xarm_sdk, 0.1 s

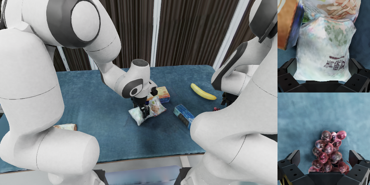R 362 -474 44, 0 -1 -100, -99 16 0, 81. L 365 4 36, 0 0 -100, -84 -54 0, 85. Camera -205 21 749, 71 -1 -70, -2 -100 0
right.set_servo_cartesian([362.1, -474.2, 43.6, 179.9, -0.5, -99.0])
right.set_gripper_position(812)
left.set_servo_cartesian([364.9, 4.4, 36.1, -179.9, 0.2, -57.3])
left.set_gripper_position(849)

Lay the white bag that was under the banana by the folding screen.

right.set_servo_cartesian([359.9, -469.9, 92.0, 179.9, 0.1, -99.0])
right.set_gripper_position(814)
left.set_servo_cartesian([365.0, 2.1, 30.1, -180.4, 0.2, -57.2])
left.set_gripper_position(850)
